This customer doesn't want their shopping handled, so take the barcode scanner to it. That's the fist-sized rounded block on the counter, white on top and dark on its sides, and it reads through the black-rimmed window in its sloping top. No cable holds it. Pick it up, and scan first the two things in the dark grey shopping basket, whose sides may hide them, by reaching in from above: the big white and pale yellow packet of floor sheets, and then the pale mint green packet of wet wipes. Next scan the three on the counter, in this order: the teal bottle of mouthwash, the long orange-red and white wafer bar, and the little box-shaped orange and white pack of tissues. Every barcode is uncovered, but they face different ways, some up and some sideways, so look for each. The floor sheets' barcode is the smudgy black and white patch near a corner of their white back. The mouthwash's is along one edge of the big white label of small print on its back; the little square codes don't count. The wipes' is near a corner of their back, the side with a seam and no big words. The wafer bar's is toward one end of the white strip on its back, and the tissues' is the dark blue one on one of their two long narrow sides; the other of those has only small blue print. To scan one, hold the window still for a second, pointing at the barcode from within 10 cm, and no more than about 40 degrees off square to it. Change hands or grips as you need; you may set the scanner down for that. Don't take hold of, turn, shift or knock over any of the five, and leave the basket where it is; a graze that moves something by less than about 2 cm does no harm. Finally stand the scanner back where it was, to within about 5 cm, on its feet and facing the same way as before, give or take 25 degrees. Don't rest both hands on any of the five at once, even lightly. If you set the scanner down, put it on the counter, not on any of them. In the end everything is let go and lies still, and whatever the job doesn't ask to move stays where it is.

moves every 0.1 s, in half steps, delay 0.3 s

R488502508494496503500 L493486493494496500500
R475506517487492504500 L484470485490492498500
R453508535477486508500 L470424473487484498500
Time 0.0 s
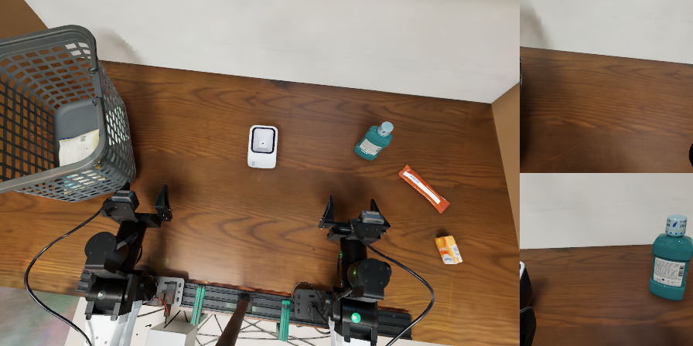C569 R556654292510506599599502489097 L429658302509516598600494492096

R440496547471484510500 L459378464489478497500
R418484565467482514500 L448354456482470495500
R405482580464482517500 L438344454475466493500
R395488589464484517500 L430338475472464493500
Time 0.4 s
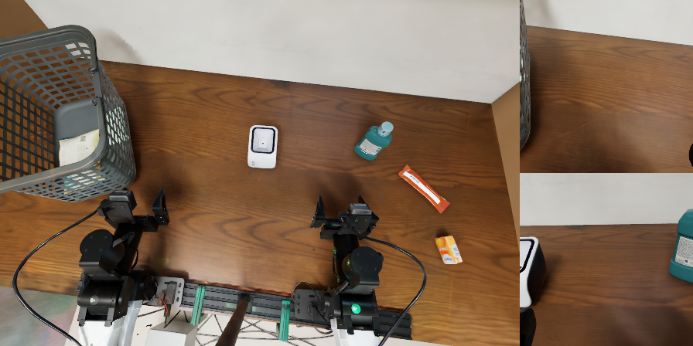C569 R549661295501521598600502499097 L426657298504529596600493498096

R392490595467486520500 L428338499473464495500
R389492598470488520500 L425360534470474495500
R386496598468488521500 L416376556470476495500
R396502588477492519500 L404406578470480495500
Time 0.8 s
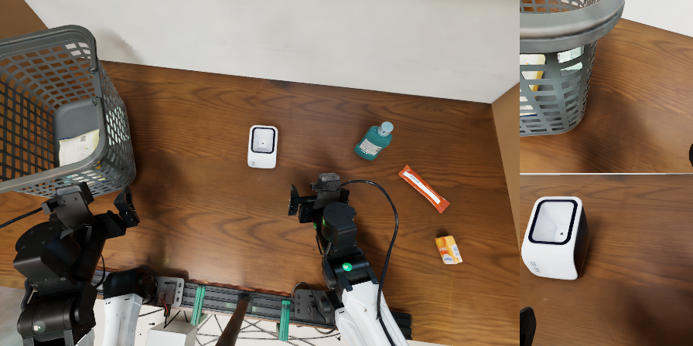C569 R532665306485547587599508513097 L414636290485549586597492522096

R409510581482494516500 L400424592473484495500
R435516563491502511500 L396448599475484496500
R454512553497506506500 L393460602477484496500
R470500541504508504500 L399472591479484498500
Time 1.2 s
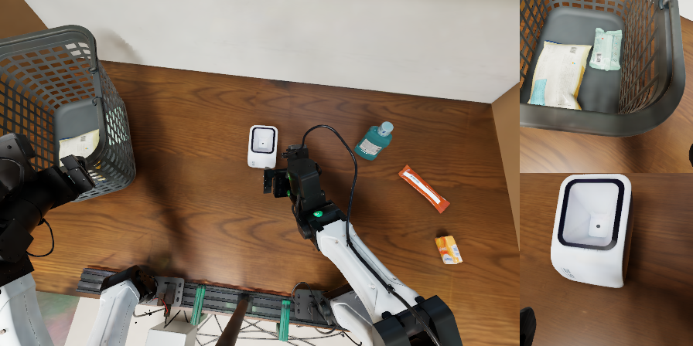C569 R515671320477564573597516516097 L399619299474568569592494540096

R482488539508508503500 L405470577483484499500
R490478534508508503500 L424472559489488502500
R493474528508506503500 L436476549494490503500
R492472527510506505500 L458480531498492504500
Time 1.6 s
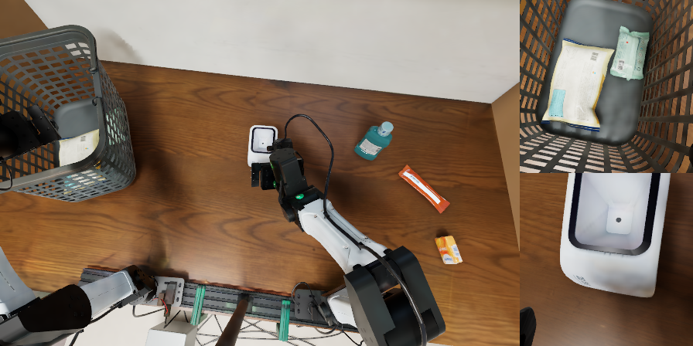C569 R508678325477569569597518515097 L381617318475583550587497549096

R492474524508506503500 L470480520501494504500
R492474524508504503500 L483482508501496504500
R493474522508504503500 L486484505504496504500
R495480518506504503500 L489486502
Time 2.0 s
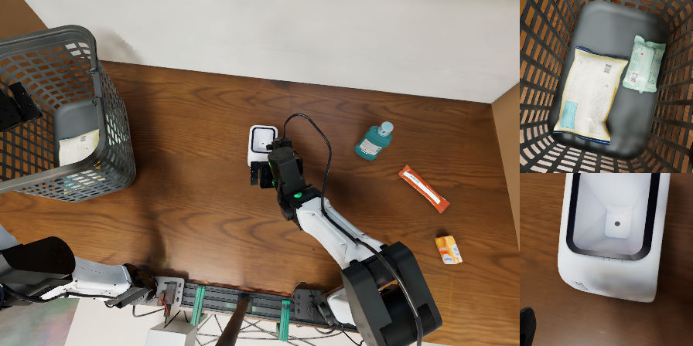C569 R508678326478568570597518514097 L374616324473585545586499552096

R497488511 L489488502
R498494504 L489488502
L490488504
L491488505
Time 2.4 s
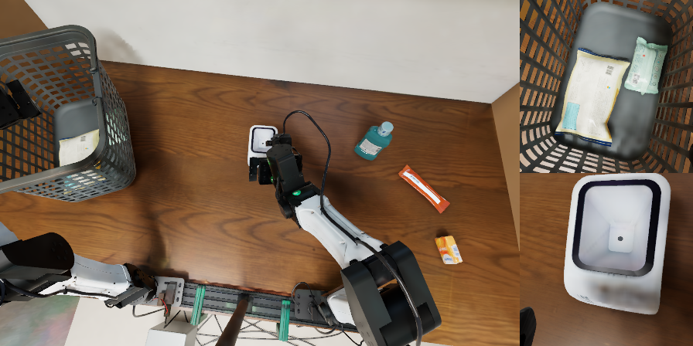C569 R507675328478566572597518513097 L373616325473585545585500552096

L493490504
L496494504
L497498503
hold
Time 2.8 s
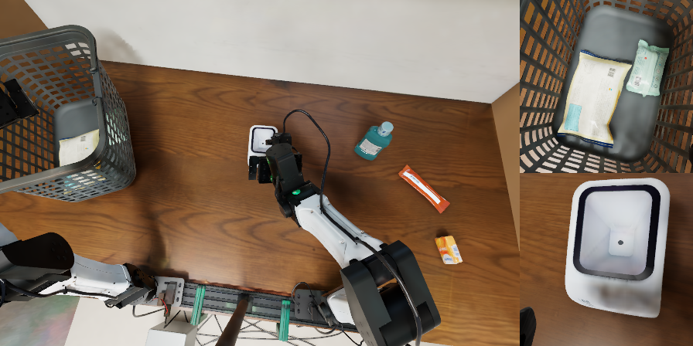C569 R507675329478566572597518513097 L373615325471584546585500553096

hold
hold
hold
R497510506496500501500 L507500505500502500500
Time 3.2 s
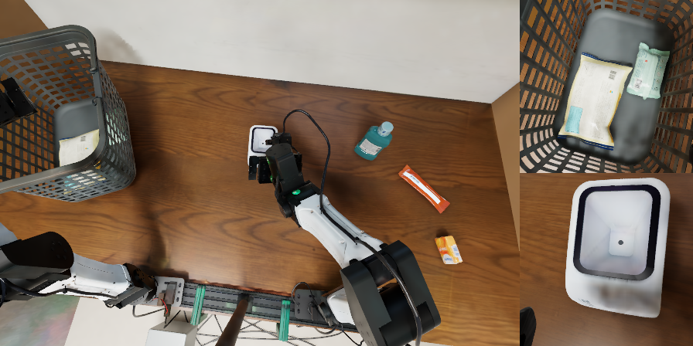C569 R507675329478566572597518513097 L372614325471584546585500553096

R495522510491500503500 L512500508500506500500
R491530519493502498500 L526500514499510499500
R488536522496504496500 L536500518499514499500
R488536525499506496500 L553502525499520499500
R489532526500508494500 L561504525497524497500
R491526522500508494500 L564506525497526497500
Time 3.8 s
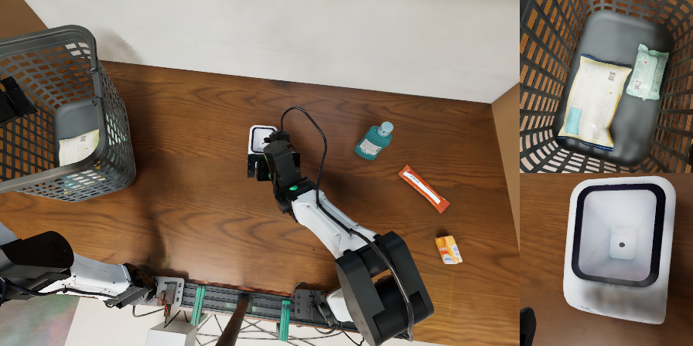C569 R506677331479567571598518512097 L373614326471583547585500553096

R489520518500506494500 L567506525497526497500
R490514515502506496500 L564506522497526497500
R490514515500506497500 L560506521497524497500
R495516515500506497500 L549506515497522497500
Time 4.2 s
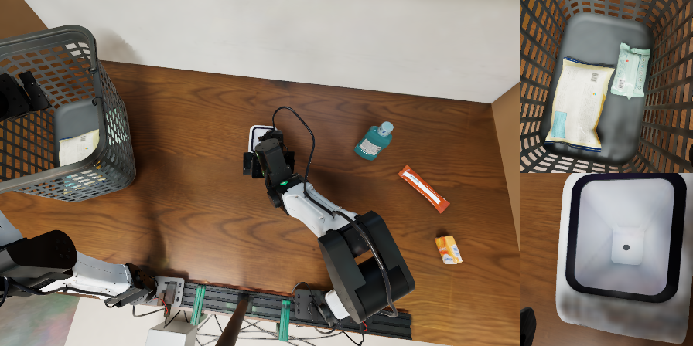C569 R503683335483569571598515509097 L381614330476583550590500544096

R499518517500506497500 L543506512497518497500
R501522516500506494500 L534504507499516496500
R502524514499508493500 L530504505497514497500
R504524513498512489500 L523504504497512497500
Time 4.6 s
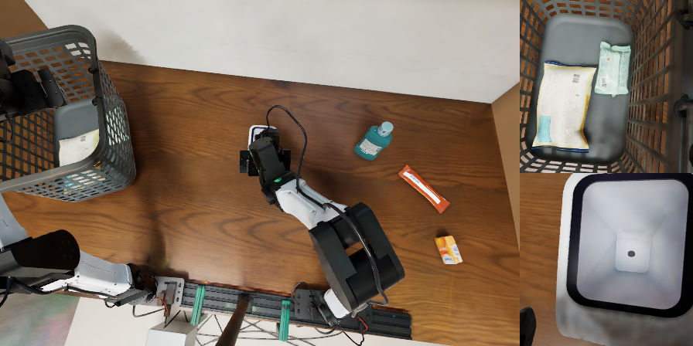C569 R502684337485569571599514507097 L387614333479583551593500538096

R507522513498516486500 L521504502497510497500
R509520513498518483500 L520506501497510497500
R512520513498520483500 L521506499497510497500
R512516513501518486500 L521506499497510497500
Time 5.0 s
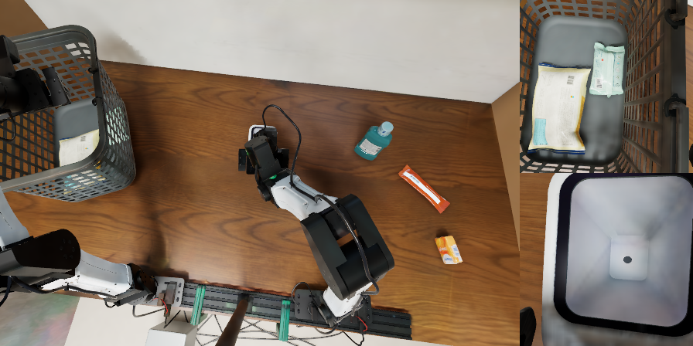C569 R502687339491569571600509503097 L388614334481583552593499535096

R512512510500516489500 L517506498497508497500
R513510505500510492500 L511504498
R511508500500508494500 L506504497
R510510499 L503502497
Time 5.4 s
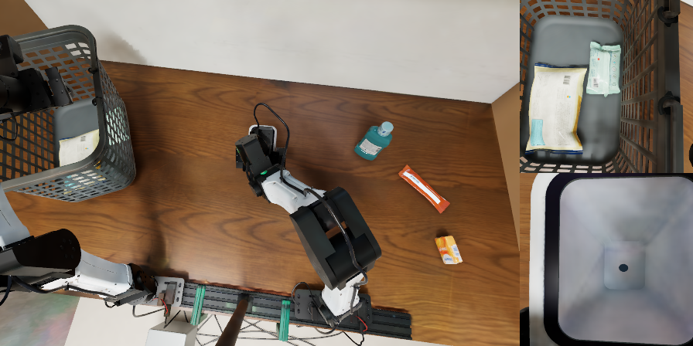C569 R502689341503570571600501495097 L390614334483584552595499533096

R507510499
R507510499
R504510499
R503506497
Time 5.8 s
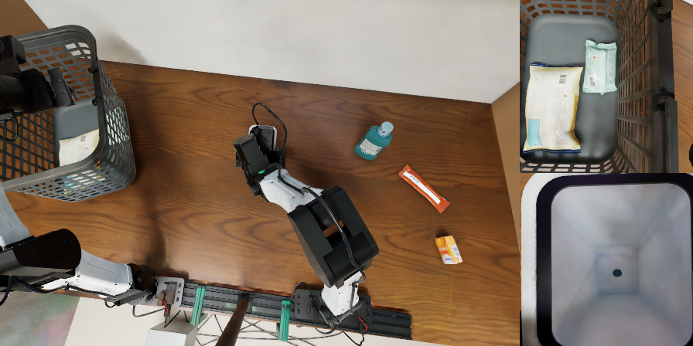C569 R502689342505569572600500493097 L391614334484584552595498531096

R501504499
hold
hold
R500500500499498501472
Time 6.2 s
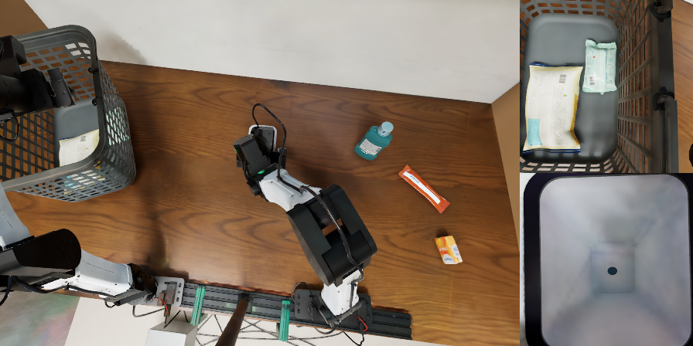C569 R503690342507570572600499492097 L391614334484584552595498531096

R500500500499498501472
R500500500499498501482
R499500499499498501482
R499500499499498501482
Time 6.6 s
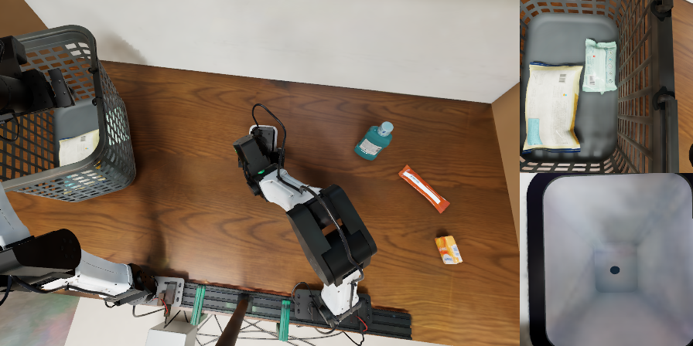C569 R503690342507570571600499492088 L391615334485584552595498531096

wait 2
R496500498
hold
R499482499 L517498498502500496500
R499462499 L533496497500502489500
R496444496499496517490 L565494494502504476500
R490424495503494535490 L591488495506506465500
R486406497506492557490 L620482495509508454500
R492390494507494570490 L639482491508508444500
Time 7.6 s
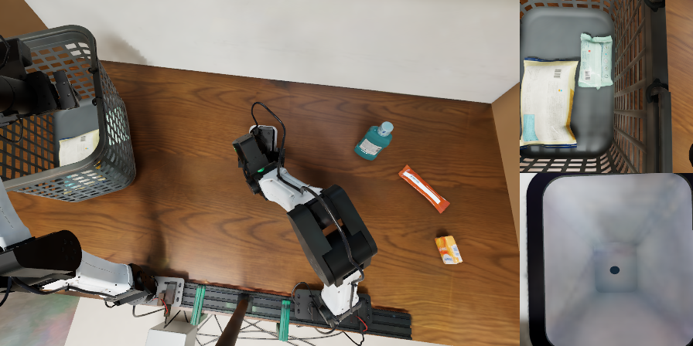C569 R503690341507572569600498493088 L394616333488586550595496530096

R490388490506494577490 L646492490502508435500
R483394488504492581490 L648500491500508429500
R478400482503490582490 L643512493497508429500
R477402478501488584490 L642518494496510428500
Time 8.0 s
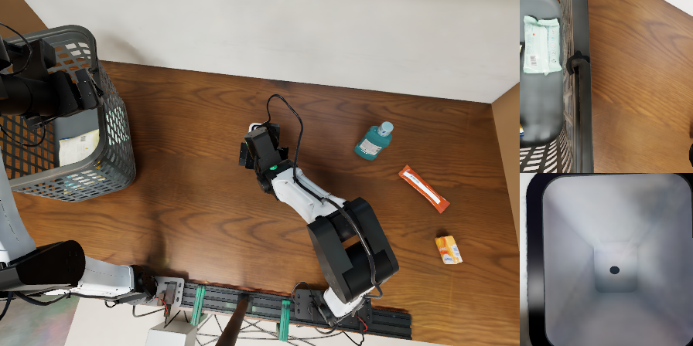C569 R501682339486574566597522496088 L412614332508585552594476523096

R477400472498486583490 L638524490493510428500
R478394471498484583490 L632526487491512426500
R479390468497482585490 L629528484487514427500
R480388464495480583490 L627526481484516427500
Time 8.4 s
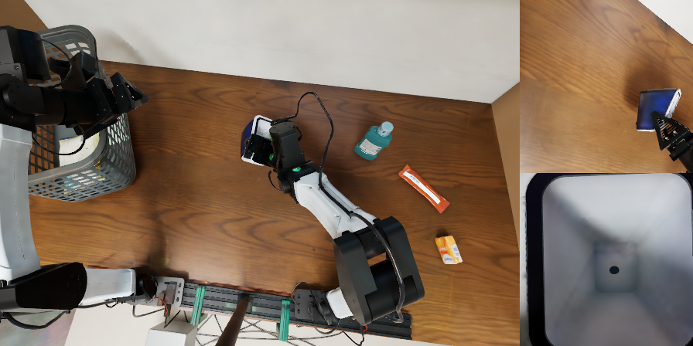C569 R500671337458563565582557497088 L434618331539577551583447517096

R483388458493478583490 L623524479482518427500
R486388456491476582490 L618524478479518427500
R490394454490476575490 L605522481477516437500
R495404453486478567490 L594522484475514447500
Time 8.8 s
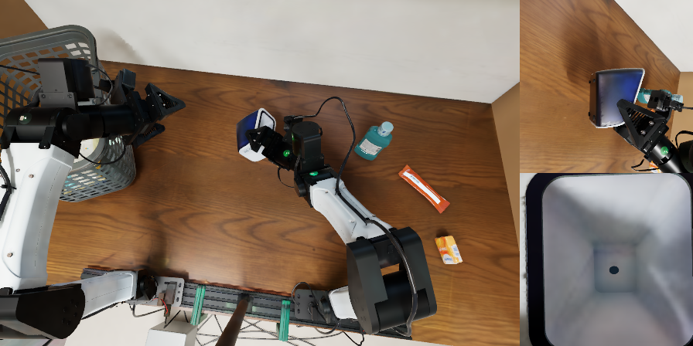C569 R498659336433541561552585500088 L454625331566559546563423510096

R499424457485480552490 L572520493479508462500
R503442465484484542490 L558520501480504475500
R505460473488490528490 L537520504484502485500
R508472482491494519490 L524520508486500491500
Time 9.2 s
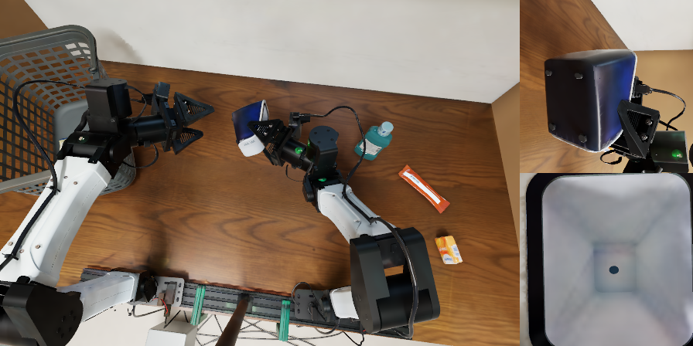C569 R496645333417514554518598502088 L471629330584538539538408507096

R509482486494498511490 L512520508487500495500
R512484492501500507490 L508516509490500495500
R512486495 L505514509493500498500
R512486495506502503490 L504512507493500498500
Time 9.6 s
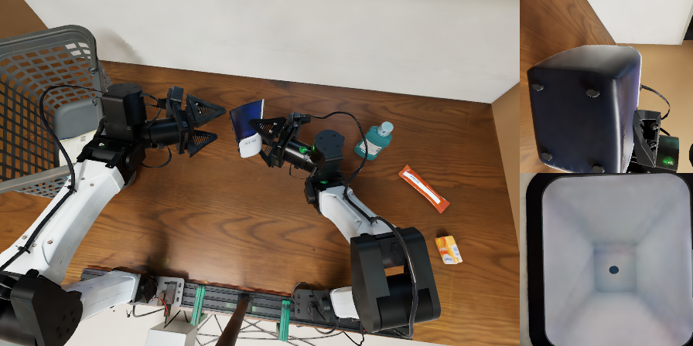C569 R495640330413505549503600495088 L477631330587533536531406510096

R510488496 L504512507
R511488498506502500490 L504512507
R509488497 L504508507
R506488497 L503502503
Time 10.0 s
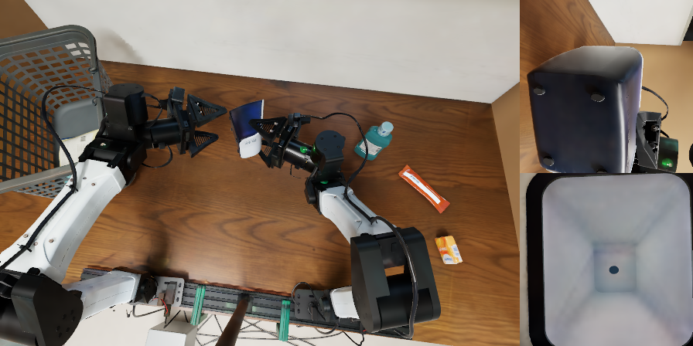C569 R495640329412504548501600494088 L478631330588533536531406512096

R502488496 L501496501
R502486496 L501494501
R502486496 L501494501
R500488497 L501494501
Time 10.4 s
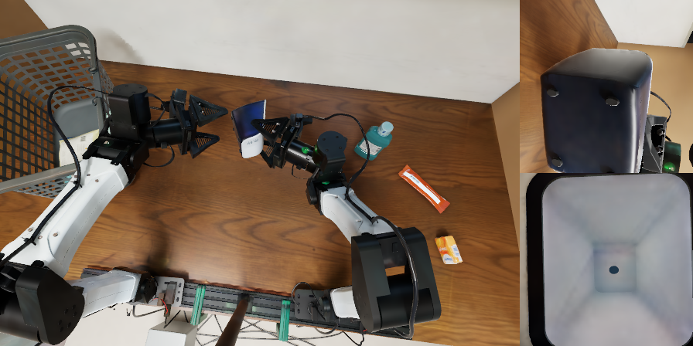C569 R496640329413504549501600494088 L478633331587534535531406515096

R501494499 L501496501
R500500500 L500496503
L500496503
L499496501
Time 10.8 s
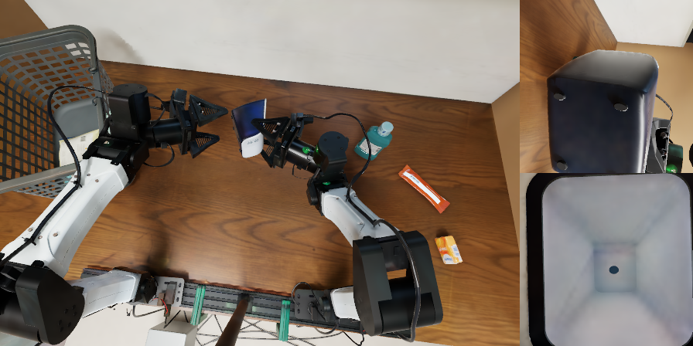C569 R496638329413503549501600495088 L478633331588534535530406515096

L500494500
L499494501
L499494501
L499494501
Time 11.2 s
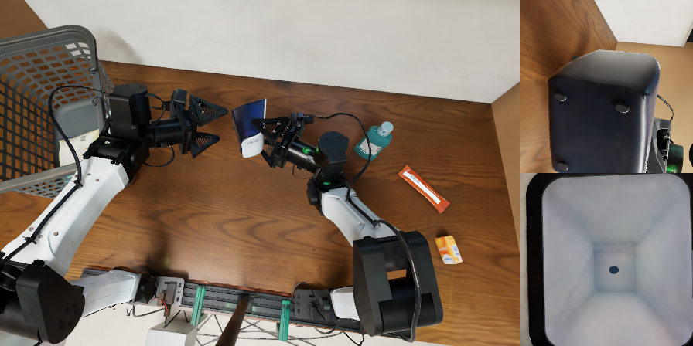C569 R497638329413503549501600496088 L478633331588533534530406515096

L499494501
L499496501
hold
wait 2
L508498503504506499500
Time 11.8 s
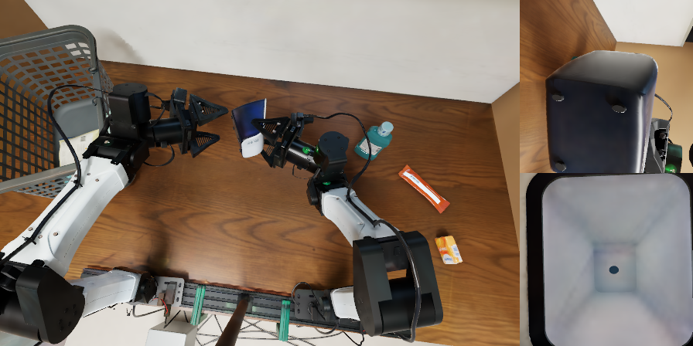C569 R497638329413503549501600496088 L478633331588533534530406514096

L517496506509512497500
L521512508504510499500
L524530505500506500500
L528534504
L528538504496500498500
L523552504493498498500
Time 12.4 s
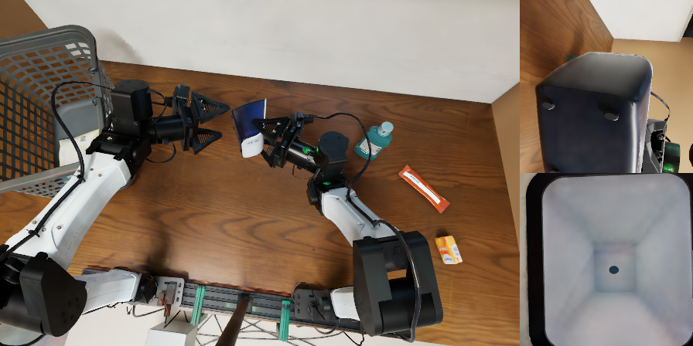C569 R497638329413503549501600496088 L480632332589531532529405510096

L517566501489496500500
L514574501486496502500
L516572499487496501500
L518558499490496495500
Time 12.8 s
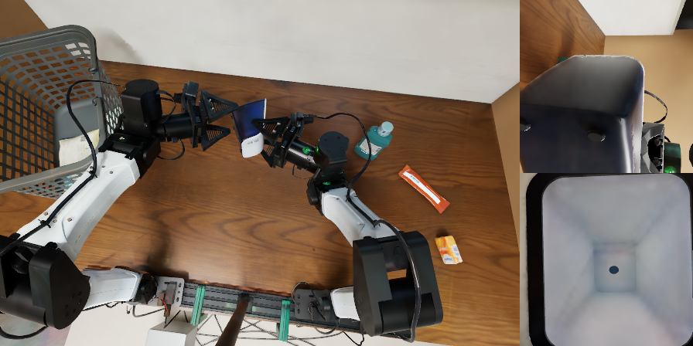C569 R497638329413503549501600496088 L485632334591527532527404504096

L521550499490496490500
L523544498488496487500
L524540497486498485500
L524532497488498484500
